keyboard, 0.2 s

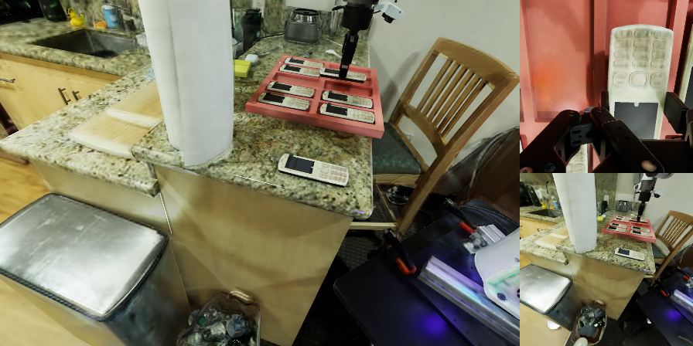R 261 267 767, -1 100 -4, -28 -4 -96, 55. Camera 335, 4 66 75, 100 -6 0

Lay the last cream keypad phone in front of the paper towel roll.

> a21 s51 x41
